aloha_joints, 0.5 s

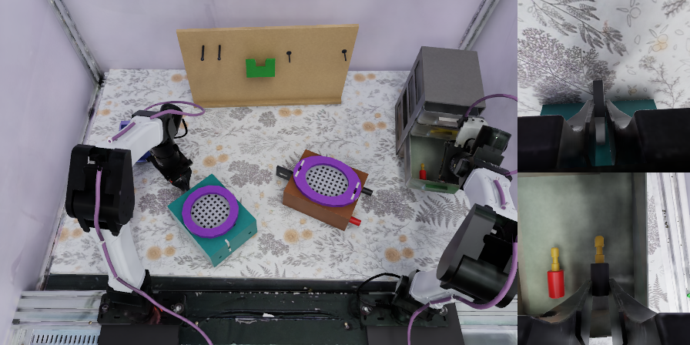R joints -28 82 49 -16 -11 -13, 328 -447 104, 66 -13 -74, -18 -98 1, 16. L joints -8 109 74 -54 -1 -50, 320 240 44, 3 2 -100, 67 -75 0, 10. Camera -173 12 972, 50 2 -87, 1 -100 -2
[-0.144, 1.908, 1.299, -0.939, -0.025, -0.871, 0.11, -0.483, 1.438, 0.855, -0.274, -0.183, -0.228, 0.18]

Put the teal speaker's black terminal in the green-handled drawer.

[-0.138, 1.910, 1.309, -0.923, -0.046, -0.864, 0.00, -0.489, 1.459, 0.849, -0.240, -0.214, -0.244, 0.30]
